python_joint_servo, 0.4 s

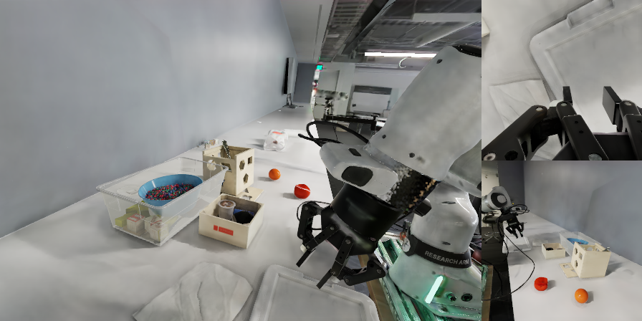R joints 14 -29 39 -161 -1 148 -8, 297 272 93, 33 -7 -94, -82 47 -33, 37. Camera 347 609 362, 24 -93 -29, -96 -27 8
arm.servo_j([0.246, -0.505, 0.678, -2.818, -0.022, 2.586, -0.140])
arm.gripper.move(0.037)

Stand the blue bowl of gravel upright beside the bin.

arm.servo_j([0.185, -0.474, 0.538, -2.762, 0.024, 2.535, -0.220])
